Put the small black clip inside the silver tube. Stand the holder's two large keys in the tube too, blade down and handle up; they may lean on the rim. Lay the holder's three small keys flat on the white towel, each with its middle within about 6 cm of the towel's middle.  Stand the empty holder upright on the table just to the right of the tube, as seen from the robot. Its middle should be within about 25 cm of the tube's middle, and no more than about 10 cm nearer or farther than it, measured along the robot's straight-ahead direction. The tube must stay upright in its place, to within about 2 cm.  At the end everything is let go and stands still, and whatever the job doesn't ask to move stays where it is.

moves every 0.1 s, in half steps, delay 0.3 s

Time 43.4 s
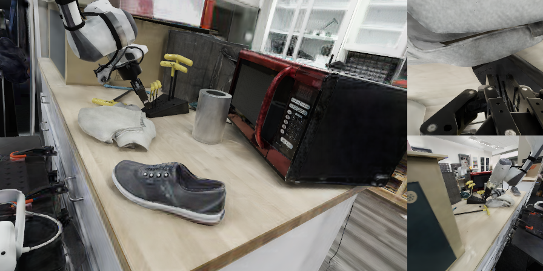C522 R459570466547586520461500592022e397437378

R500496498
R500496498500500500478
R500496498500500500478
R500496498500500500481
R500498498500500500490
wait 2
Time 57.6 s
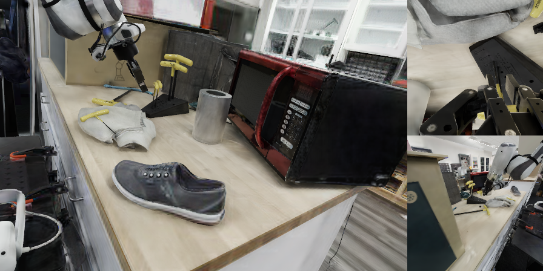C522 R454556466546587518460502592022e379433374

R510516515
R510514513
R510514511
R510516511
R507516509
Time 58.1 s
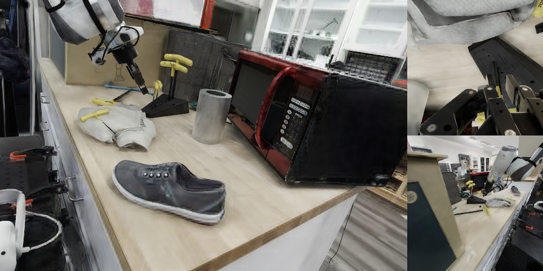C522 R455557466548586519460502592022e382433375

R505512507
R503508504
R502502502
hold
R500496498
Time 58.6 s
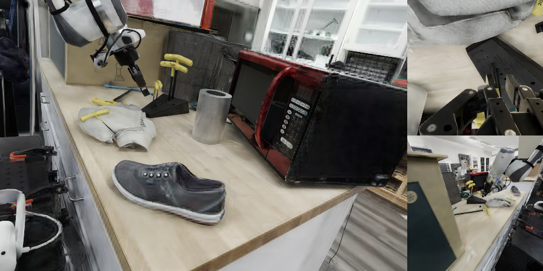C522 R456559468547586519461501592022e384434376

R499496496
R499496496
R499496496
R499496496
R499496496
R499496496
R499496496
R508512499
R514524500
R521534503
R521538505
R522540509
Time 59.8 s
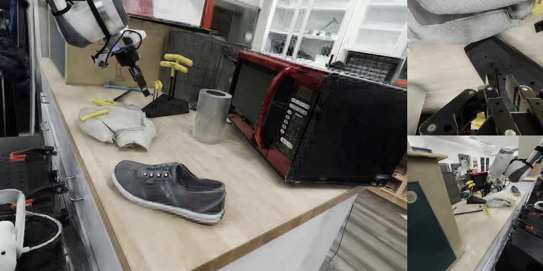C522 R456560468547586520460501592022e386434377

R522538513
R520536513
R518534513
R518532512
R518532512
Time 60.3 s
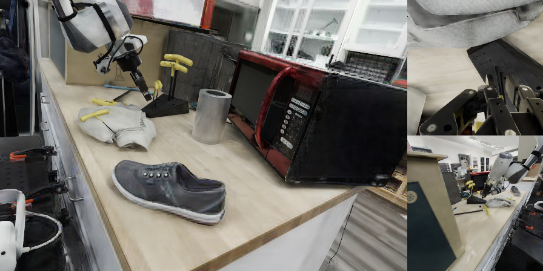C522 R458564468548585520460501592022e390435378

R516528510
R511524508
R509520507
R507516505
R507514505
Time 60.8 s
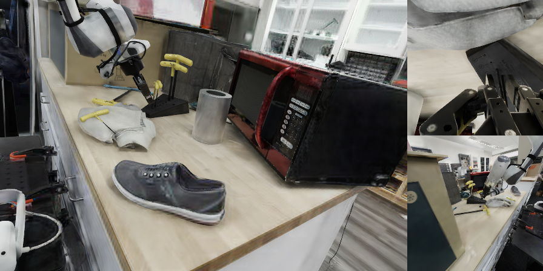C522 R460567469548585520460501592022e394437380

R505514505
R505514505
R503512504
R501506504
R499502504
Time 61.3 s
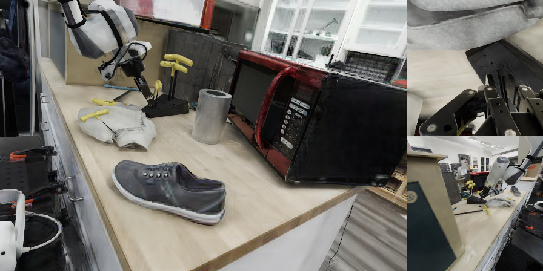C522 R461568469548586520461501592022e395437380

R496498503
R498496500
R498496498
R499496496
R499496496
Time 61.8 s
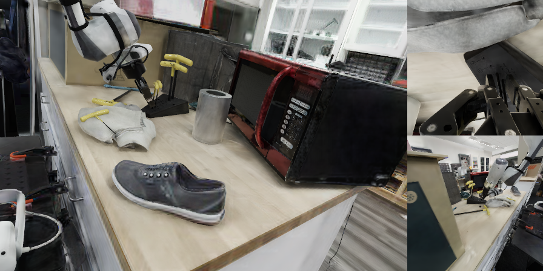C522 R461569470547586519461501592022e397438381

R499496496
R499496496
R499496496
R499496496
R499496496500500500478
R499496496500500500478
R497498496500500500480
R497500496500500500490
R497500496
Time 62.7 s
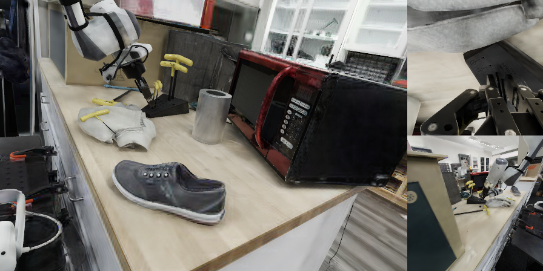C522 R461569470547586519461501592010e397438381

R497502496
R497500496
R497500496
R497500496
hold
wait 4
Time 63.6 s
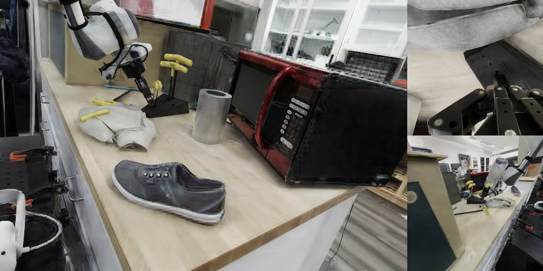C522 R461569470547586519461501592003e396438381

hold
R500488500
R500474500
R500460500
R498450502
R494432501
R488420500
R466424491492486501497
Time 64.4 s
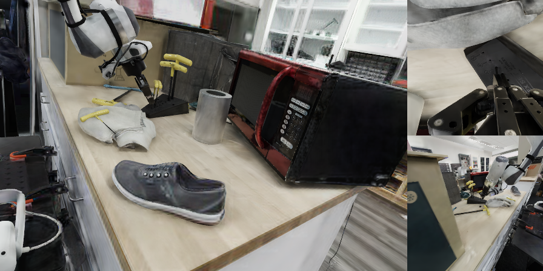C522 R461566469547586519463500593003e393437380

R448434479486478504497
R439454471477468507497
R436468467469462509497
R444476462463456509497
R453478458461454512497
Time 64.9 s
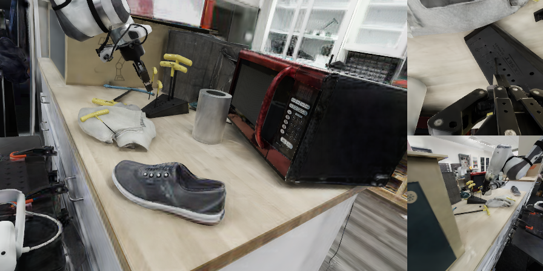C522 R457555468544588518459501591003e382433375

R467478452462452514497
R478480449462452516497
R484480446464452515497
R486480445464452517497
R486480447464452517497
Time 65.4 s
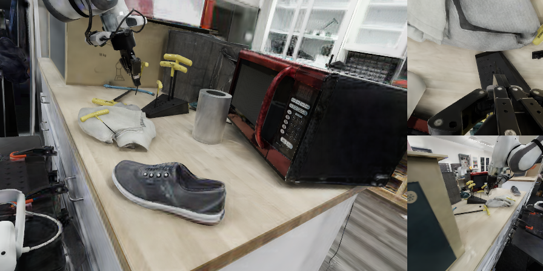C522 R448550458533594506436517575003e370432368

R486478449464450517497
R489478453464450519497
R490478457464452519497
R494482458464452519497
R496484460464452519497
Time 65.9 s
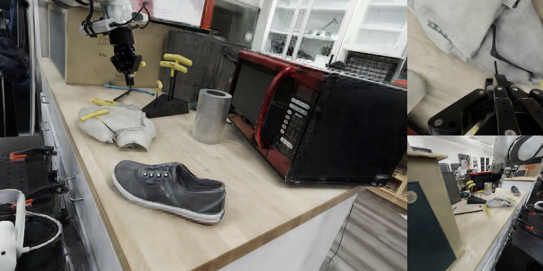C522 R446549446525597493419525553003e367431364

R500490460462452520497
R504492457462452520497
R510498456462450518497
R514502458462450518497
R516508459462450518497
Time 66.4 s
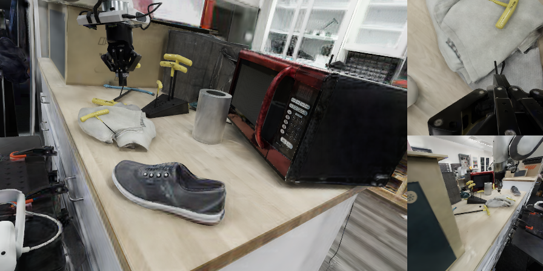C522 R443547434518596477406523525003e366431363

R518514461462452520497
R521520463460452520497
R521524463460452520497
R523526462460452520497
R523528462460452520497
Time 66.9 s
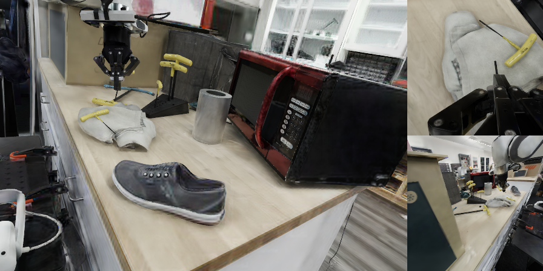C522 R443548422517590460401516495003e368431364

R523530462460452520497
R521530465462452520497
R517522479472464514497
R515524490479472511497
R514524496485478508497
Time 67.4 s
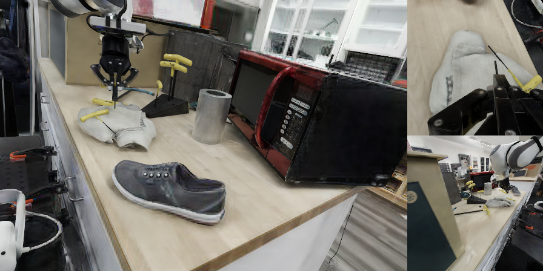C522 R446553411521581445406501467003e372432367

R512526500487482508497
R511520506491484507497
R512522512495488505497
R513520518497490505497
R513524520498490502497
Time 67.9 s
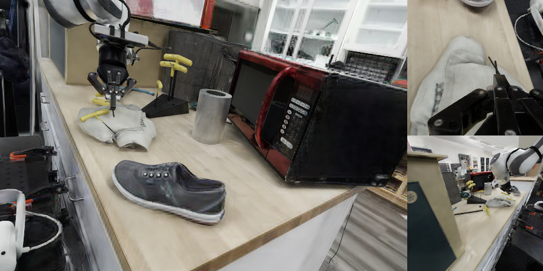C522 R446558406524575439411492456003e376432370

R513526522498492502497
R513530522500492502497
R513526522500492502497
R516522524502494500497
R515516522502494500497
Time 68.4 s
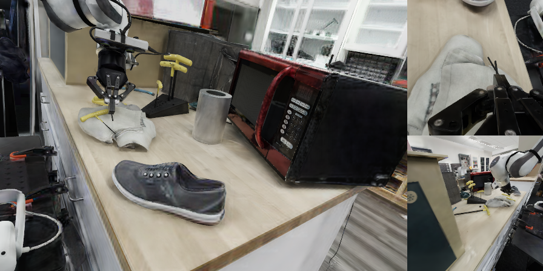C522 R446560405523574437411490455003e377432372

R515512522
R515512522
R515512522
R513510520
R510506515
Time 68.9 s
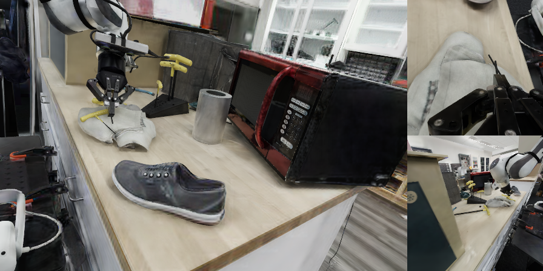C522 R446561405524574438412489454003e379432373

R508502513
R505500509
R503498504
hold
R498498498
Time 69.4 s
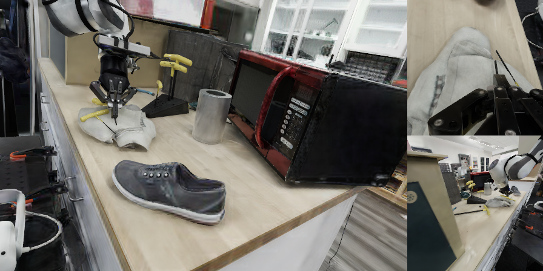C522 R448563407525575439413490452003e380433374

R497498496
R497498496
R497498496
R497498496
R497498496
R497498496
R497498496
R497498496500500500514
R497498496500500500513
R497498496500500500512
R497498496
